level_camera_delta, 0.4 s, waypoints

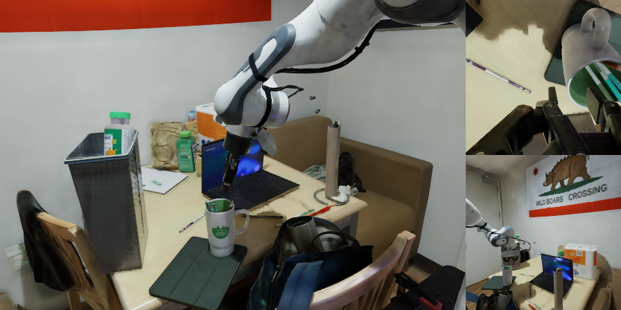R -39 416 820, -29 96 0, -2 0 -100, 36. Camera 621, -2 36 93, 100 4 0

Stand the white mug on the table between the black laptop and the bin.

R482558498500500500499
